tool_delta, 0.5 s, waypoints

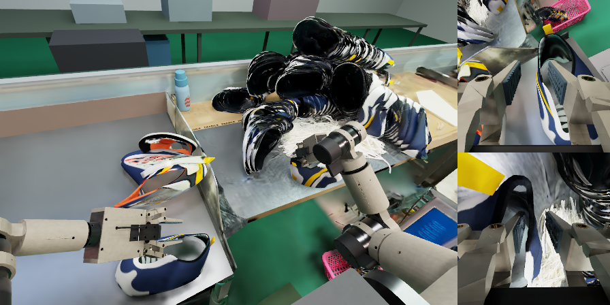R 318 563 597, -7 83 55, -21 -56 80, 26. L -76 476 234, 57 71 41, 9 45 -89, 34. Base. Head -26 45. Camera 632, 6 69 73, 100 -9 0

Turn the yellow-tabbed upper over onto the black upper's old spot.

R500498505501500500501 L500500500500500500501 B500500500 E501500
